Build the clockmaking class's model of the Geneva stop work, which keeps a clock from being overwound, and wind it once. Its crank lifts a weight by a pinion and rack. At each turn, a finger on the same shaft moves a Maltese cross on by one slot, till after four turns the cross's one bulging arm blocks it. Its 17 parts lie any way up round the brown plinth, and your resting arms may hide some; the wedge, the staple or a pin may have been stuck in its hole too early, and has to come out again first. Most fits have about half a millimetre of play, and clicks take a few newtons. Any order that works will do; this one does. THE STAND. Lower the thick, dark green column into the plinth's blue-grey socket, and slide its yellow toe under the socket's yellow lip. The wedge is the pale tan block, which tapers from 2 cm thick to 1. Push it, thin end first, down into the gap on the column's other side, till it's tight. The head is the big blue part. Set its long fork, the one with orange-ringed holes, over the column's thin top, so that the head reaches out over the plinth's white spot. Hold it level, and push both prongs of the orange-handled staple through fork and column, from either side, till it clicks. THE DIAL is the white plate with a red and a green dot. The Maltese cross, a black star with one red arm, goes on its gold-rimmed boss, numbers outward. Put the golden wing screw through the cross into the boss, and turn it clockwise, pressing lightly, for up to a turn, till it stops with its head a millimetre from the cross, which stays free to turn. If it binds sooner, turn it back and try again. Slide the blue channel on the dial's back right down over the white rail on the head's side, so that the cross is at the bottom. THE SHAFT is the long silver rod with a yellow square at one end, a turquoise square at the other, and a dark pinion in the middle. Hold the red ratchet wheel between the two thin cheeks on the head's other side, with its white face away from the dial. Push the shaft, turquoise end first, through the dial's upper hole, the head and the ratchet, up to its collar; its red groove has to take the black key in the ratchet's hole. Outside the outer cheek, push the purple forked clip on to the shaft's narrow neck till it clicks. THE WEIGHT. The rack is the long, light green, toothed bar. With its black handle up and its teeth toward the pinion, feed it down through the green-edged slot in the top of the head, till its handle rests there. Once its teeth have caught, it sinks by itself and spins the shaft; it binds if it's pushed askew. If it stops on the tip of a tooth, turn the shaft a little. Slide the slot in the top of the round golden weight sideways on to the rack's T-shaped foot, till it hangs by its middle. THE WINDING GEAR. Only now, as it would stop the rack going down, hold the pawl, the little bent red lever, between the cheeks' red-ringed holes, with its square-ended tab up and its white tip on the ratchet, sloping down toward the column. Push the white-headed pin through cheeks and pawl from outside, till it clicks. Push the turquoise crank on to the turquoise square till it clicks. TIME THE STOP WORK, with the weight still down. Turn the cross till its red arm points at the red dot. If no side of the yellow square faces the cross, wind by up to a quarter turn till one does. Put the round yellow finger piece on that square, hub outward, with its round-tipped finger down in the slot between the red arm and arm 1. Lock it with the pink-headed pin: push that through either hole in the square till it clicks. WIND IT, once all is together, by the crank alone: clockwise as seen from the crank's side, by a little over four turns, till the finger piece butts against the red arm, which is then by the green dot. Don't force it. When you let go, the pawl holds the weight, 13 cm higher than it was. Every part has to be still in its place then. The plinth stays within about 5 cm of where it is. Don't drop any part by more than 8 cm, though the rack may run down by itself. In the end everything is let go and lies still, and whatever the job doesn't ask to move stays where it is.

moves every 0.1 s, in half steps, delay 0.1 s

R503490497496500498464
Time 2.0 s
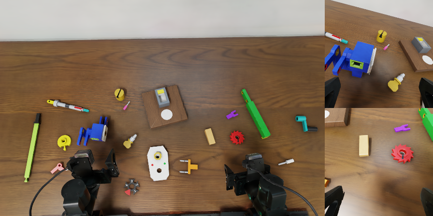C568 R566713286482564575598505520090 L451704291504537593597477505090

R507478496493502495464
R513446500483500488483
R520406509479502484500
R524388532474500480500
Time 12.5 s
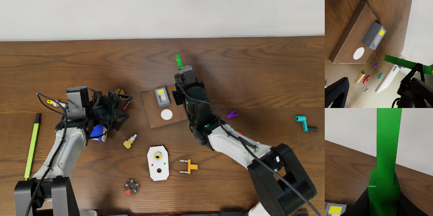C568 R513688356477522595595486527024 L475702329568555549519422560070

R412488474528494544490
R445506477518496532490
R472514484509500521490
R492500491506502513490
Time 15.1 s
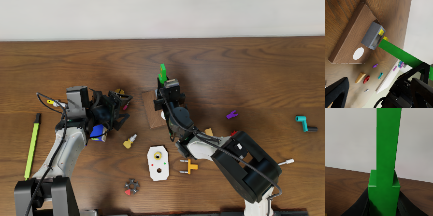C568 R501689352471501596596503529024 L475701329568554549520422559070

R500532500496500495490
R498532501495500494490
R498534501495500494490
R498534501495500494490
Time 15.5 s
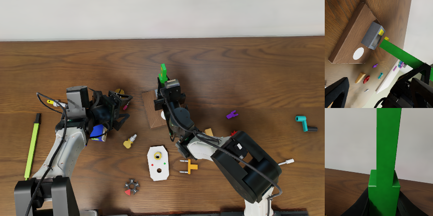C568 R501688352471500596596503529024 L475701329568554549520422559070

R498534501495500494490
R498534501495500494490
R498534501495500494490
R498532501495500494490
R498522501496500495490
R500510500
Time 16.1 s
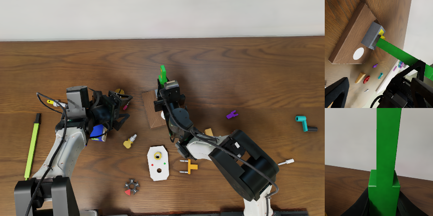C568 R501691352472502596596502528024 L475701329568555549520422559070

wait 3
R501504502
R504506502
R504508502
R504508502
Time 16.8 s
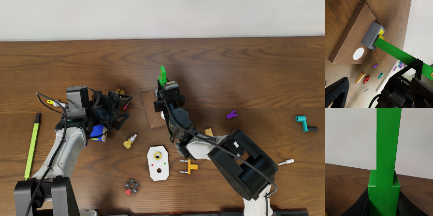C568 R501693352472503596596502528024 L475701329568555549520422559070

R503502503
R503498503
R503496503
R503496503
R503496503
R503498503
R503498503
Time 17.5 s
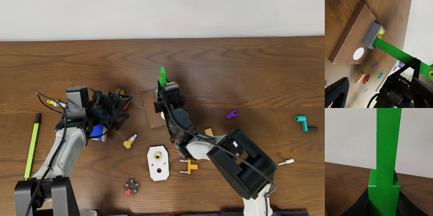C568 R501694352472503596596502528024 L475701329568555549520422559070

hold
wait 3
R501502502
hold
hold
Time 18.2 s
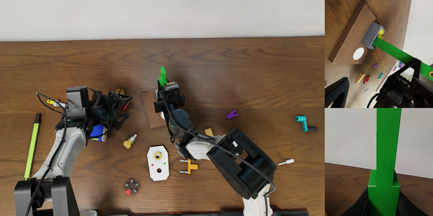C568 R501694352472503596596502528024 L475701329568555549520422559070

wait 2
R501502502
R501504502
R501506502
R501508502
R503508500
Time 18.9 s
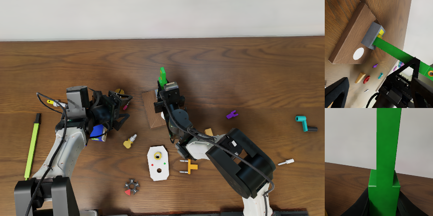C568 R501694352471503596596502529024 L475701329568555549520422559070

R503508500
R503508500
R503508500
R503508500
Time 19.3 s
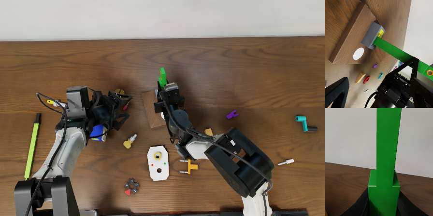C568 R501695352471502596596502529024 L475701329568555549520422559070

R503506500
R503504500
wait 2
R503506500
R503512500
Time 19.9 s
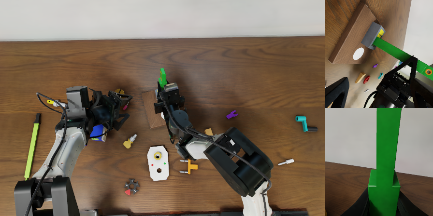C568 R501696352471503596596502529024 L475701329568555549520422559070

R503516500
R503518500
R501516502
R501516502
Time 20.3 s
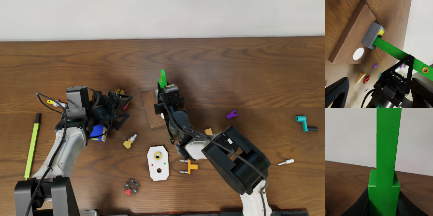C568 R501698352471503596596502529024 L475701329568555549520422559070

R503516500
R503516500
R503514500
R503516500
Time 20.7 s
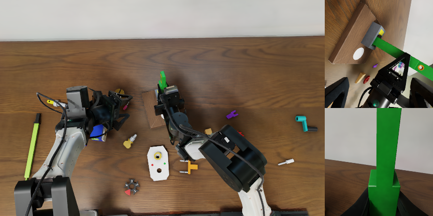C568 R501700352471503596596502529024 L475701329568555549520422559070

R503510500
R501506502
R501506502
R501506502
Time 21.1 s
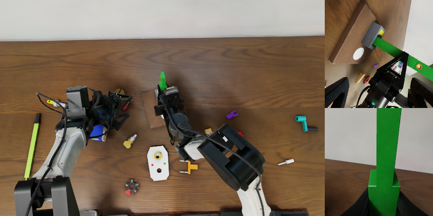C568 R501701352471502596596502529024 L475701329568555549520422559070

R501506502
R501506502
R501506502
R501506502
R501506502
R501506502
R501506502
R501506502
R500504500
R500504503
R499504506
R498504507
R498504510
R498504510
R498504510
R498502510
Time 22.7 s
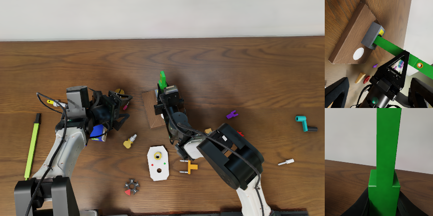C568 R501701353471502596596502529024 L475701329568555549520422559070

R496502511
R498500510
R500498510
R497500505
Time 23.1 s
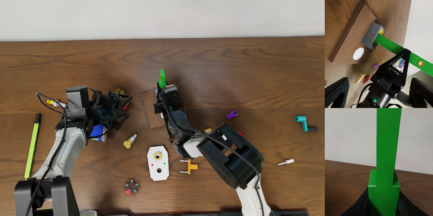C568 R501701354471502596596502529024 L475701329568555549520422559070

R494502499
R494502499
R494502499
R494502499
R494502499
R494502499
R494502499
R494502499
R494500499
R496502501
R497500500
R497502500
R496500501
R496502501
R497500500
hold
R497500500500498500526
R496500498500498500526
R496500498500498500520
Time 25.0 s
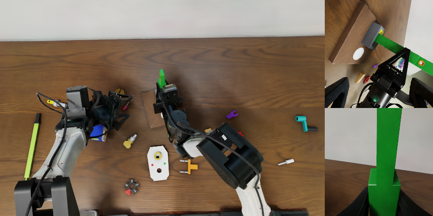C568 R500703354472504596596501528038 L475701329568555549520422559070

R497480500505498503500
R497476500507498505500
R497476500505498503500
R497480500
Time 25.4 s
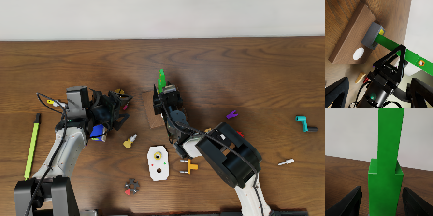C568 R500704354471505596596500529048 L475701329568555549520422559070

R497482500
R499482498
R500482500
R500484500
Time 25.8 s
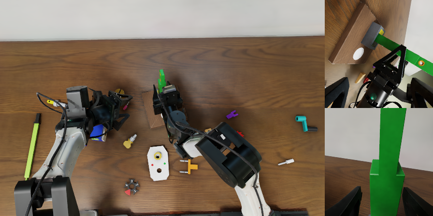C568 R500703354471504596596501529048 L475701329568555549520422559070

R500486500
R500490500
R500496500
hold
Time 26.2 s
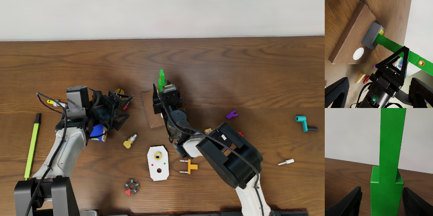C568 R500702354471503596596501529048 L475701329568555549520422559070

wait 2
R500500497500500500505
R500500497500500500505
R502502493
R504502489
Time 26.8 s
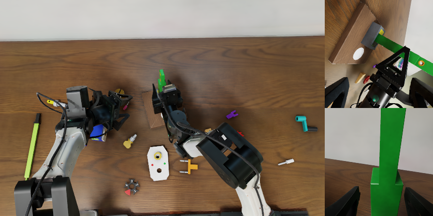C568 R500701354471502596596501529052 L475701329568555549520422559070

R508504481
R513510474
R514516463
R513520453
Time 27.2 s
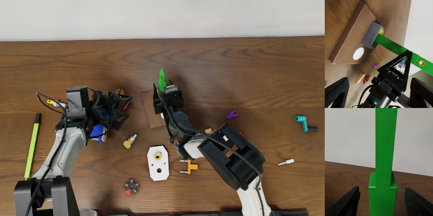C568 R501699353470500596596502530052 L475701329568555549520422559070

R520524442488502492500
R529530435480502485500
R542544450467502475500
R550554467456502469500
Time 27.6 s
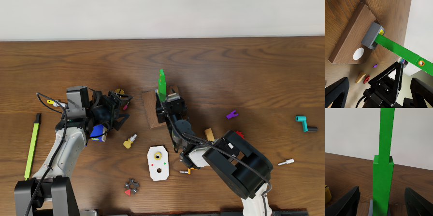C568 R504703343469512594595496531052 L475701329568555549520422559070

R555560478452504470500
R556556483453502474500
R559558483450502476500
R554554484449502479500
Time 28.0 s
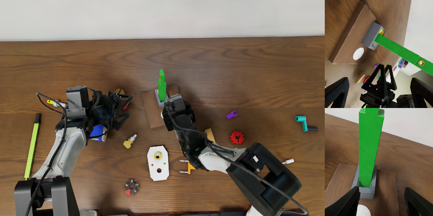C568 R514714339478547585593483533052 L475701329568555549520422559070

R548536486449504485500
R544524487451506488500
R544516485448508491500
R546514483446510490500
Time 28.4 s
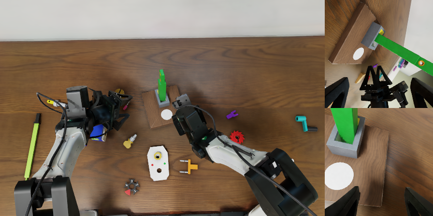C568 R523720335488572568591480537052 L475701329568555549520422559070

R543508483445512493500
R541504484445512493500
R540506480441514494500
R542514476436516491500
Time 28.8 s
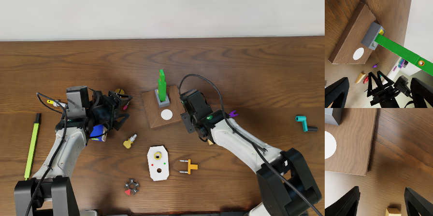C568 R532719330499591541591484539052 L475701329568555549520422559070

R541516474431520492500
R539512476431522495500
R536516478433524498500
R533524478433526498500
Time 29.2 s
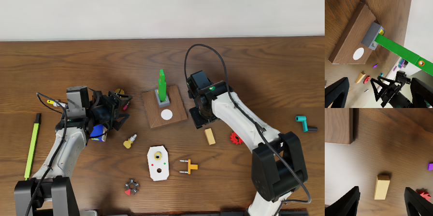C568 R541718325509600502593491535052 L475701329568555549520422559070

R522542479450520499500
R510554484467516501500
R505544483480510501500
R501530486484508500500
